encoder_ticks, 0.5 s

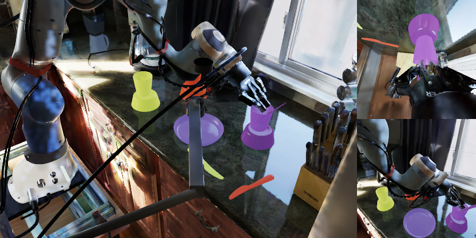R joints 4 23 -29 -111 -69 148 111, 623 -361 142, 20 -77 -61, 97 26 0, 29. Camera -147 -859 746, 50 62 -60, 78 -62 0
2093,2311,1719,781,1266,3727,3309,29

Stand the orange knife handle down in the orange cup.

2112,2268,1723,754,1271,3699,3300,28
